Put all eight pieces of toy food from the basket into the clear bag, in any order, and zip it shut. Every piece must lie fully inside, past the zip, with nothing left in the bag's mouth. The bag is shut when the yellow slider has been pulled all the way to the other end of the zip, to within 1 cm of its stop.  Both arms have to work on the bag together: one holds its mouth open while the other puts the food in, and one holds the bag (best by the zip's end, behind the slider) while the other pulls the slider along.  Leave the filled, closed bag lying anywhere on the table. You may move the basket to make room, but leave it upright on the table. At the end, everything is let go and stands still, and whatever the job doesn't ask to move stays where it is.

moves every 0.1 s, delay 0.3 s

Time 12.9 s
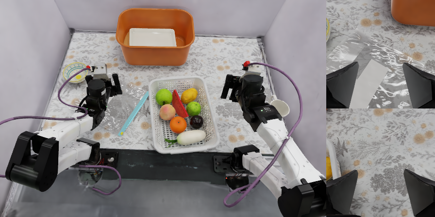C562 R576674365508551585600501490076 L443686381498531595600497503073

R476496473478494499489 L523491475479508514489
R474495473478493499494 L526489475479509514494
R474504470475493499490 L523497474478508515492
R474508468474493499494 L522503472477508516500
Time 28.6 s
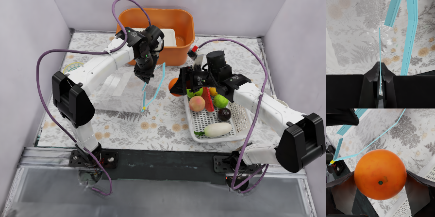C562 R513668362421548537560552561073 L487670369513595529594498465001

R491481500503497506490
R492483500502497505490
R492483500502497505490
R493484500502497505490
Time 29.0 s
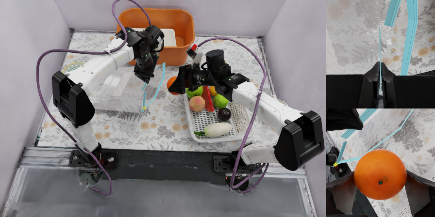C562 R511667362419546537558553562073 L487670369513595529594498465001

R493485500502498504490
R496490500501499503490
R498495499
hold
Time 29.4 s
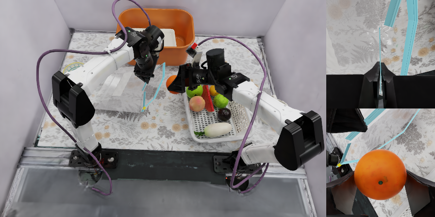C562 R510664363417543536556554563073 L487670369513595529594498465001

hold
hold
hold
R486502503
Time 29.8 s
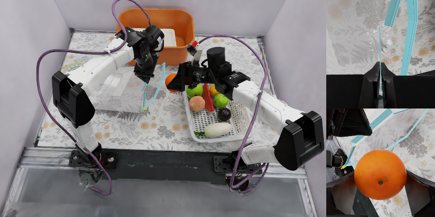C562 R509662363416541536554555564073 L487670369513595529594498465001

R471504506
R470504507
R472516508
R479525510501503499490
R480532512502503500490
R480542510
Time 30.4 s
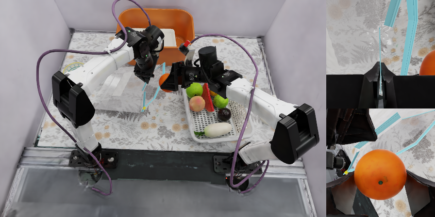C562 R502663363415541533552555565073 L487670369513595529594498465001

R483546507
R485545506
R481543505 L503499499
R478539506 L503498500
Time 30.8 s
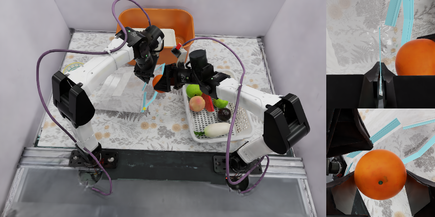C562 R496670367415540534552555565073 L486670370513595529594498465001

R484528504 L502498500
R493519502 L502498500
R500513500499503497514 L502498500
R502512499498502497514 L502499500
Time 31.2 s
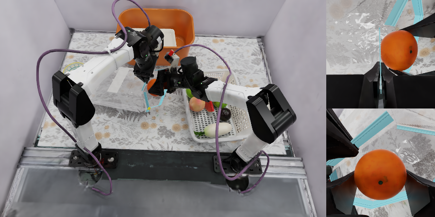C562 R489680369415539534552555566073 L486670370512595529594499465001

R502513499498502497513 L502499500
R504515499498502496500 L502499499
R504515499498502496500 L502499499
R504514498497502496500
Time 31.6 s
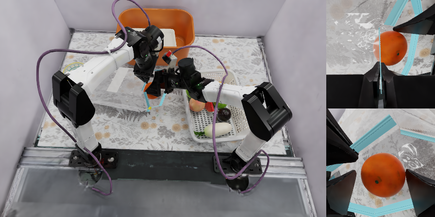C562 R488681369414538535551555567084 L486670370512595529594499465002

R504514498497501496500
R515503494497501497500
R526492490497500497500
R535483486497500497500
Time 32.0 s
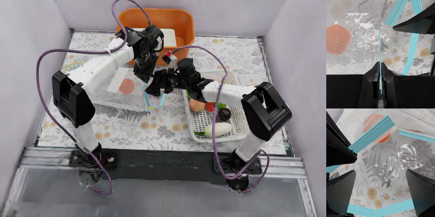C562 R488681370415538536552554566085 L486670370512595530594499465002

R541473484498500498500
R543467485499499499500
R538468485500498499500
R541476486498500495493 L496495501
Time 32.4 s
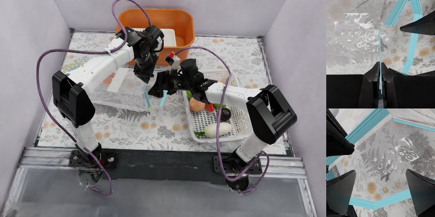C562 R493680368417541537555554563085 L486670370513595529594498465002

R544484487496502492493 L495490501
R547493490494506487485 L495486501
R548498494494508485489 L493485499
R548500498494510483483 L491489496498500504499
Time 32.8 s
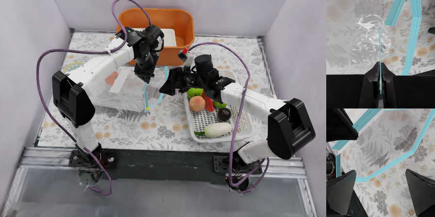C562 R505674365420545539560554560081 L487669370515594529593496465001

R548498501495512482489 L490492495497500505499
R550496503496513481483 L490499495496500506499
R550495503496513481489 L490504496496500506499
R551496504496513481489 L490509496495500506499
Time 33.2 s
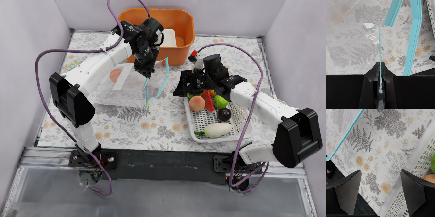C562 R519678363433562540573549547063 L488662371518593533593495464001

R551497504496513481500 L491511497495500506499
R536494503498509486500 L491511497495500506499
R533495503498508487500 L492511498496500506499
R530496503498507488500 L492509499497500505499
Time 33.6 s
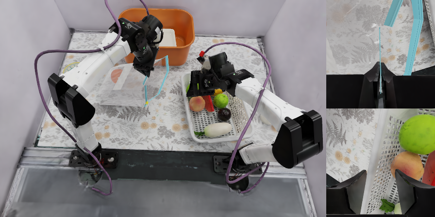C562 R534682363453578542588536532047 L488660371518593533593494464001

R531496505498508489500 L494506499498500504499
R523493505500506492500 L494502500
R519492505501505494500 L496501501
R516490506501504495500 L497501502
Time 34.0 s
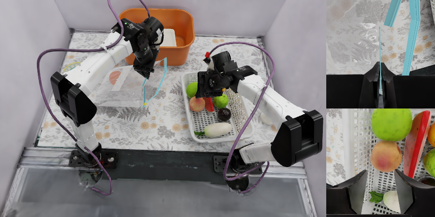C562 R544685362469586540595525521046 L487662370516594530593496464001

R515490507501504495500 L498500502
R514490507501503496500 L499499502
R512490506502503496500
R512489506502503497500
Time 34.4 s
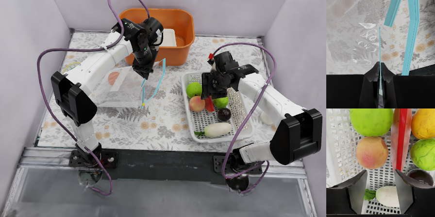C562 R550687362478590538597517515046 L486663369514595529593497464001

R511489507502503497500
R511489507502503497500
R508488507503502498500
R505487506503501499500
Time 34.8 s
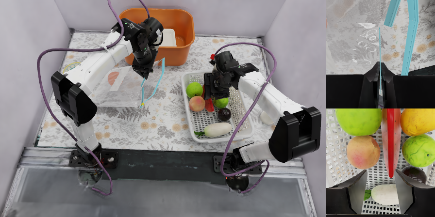C562 R554688362484592537599513511046 L486663370513595529593498464001

R503487507504500500500
R502486507504500501500
R501486507504500501500
R501487507504500502500
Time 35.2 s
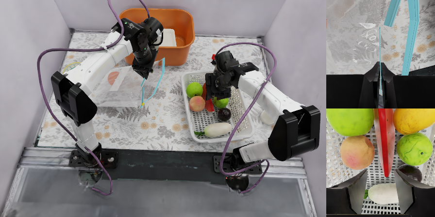C562 R556688362488593536599509509046 L486663370513595529593498464001

R500488506503500502500
R500492503
R499494501
R498496499
